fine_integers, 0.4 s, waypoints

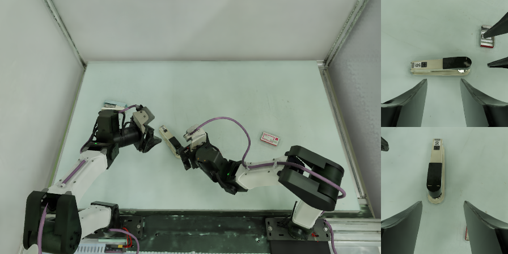R 256 53 95, 75 55 -36, 60 -80 1, 61. L 289 171 141, 53 -74 -42, -81 -58 1, 48. Camera -180 13 973, 51 3 -86, 2 -100 -3
25563,5293,9514,-22134,-7376,-15303,6143,28910,17116,14111,20413,-10411,13066,4752

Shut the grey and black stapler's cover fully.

done
